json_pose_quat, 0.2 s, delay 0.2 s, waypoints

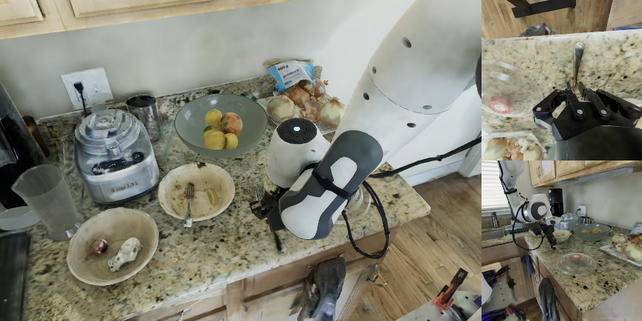R 454 146 30, 17 -4 -98, 16 99 -1, 26. Camera 19 450 741, 65 -31 -69, -43 -90 0
{"arm": {"position": [0.454, 0.146, 0.030], "rotation": [0.088, 0.082, 0.993, -0.011], "gripper": 0.026}}

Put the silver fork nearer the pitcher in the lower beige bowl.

{"arm": {"position": [0.459, 0.151, 0.019], "rotation": [0.082, 0.088, 0.993, -0.010]}}
